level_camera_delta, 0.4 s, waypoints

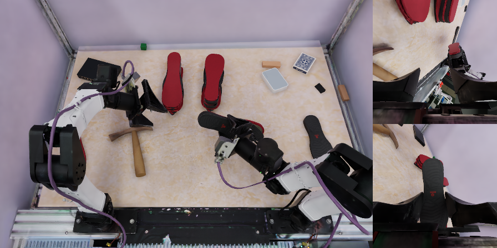R 99 820 445, -69 8 72, 40 -79 47, 64. L -128 801 478, 77 61 19, 60 -79 10, 87. Camera 956, -3 87 49, 100 3 0

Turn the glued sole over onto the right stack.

R485450486545450484467 L563458510505512436501
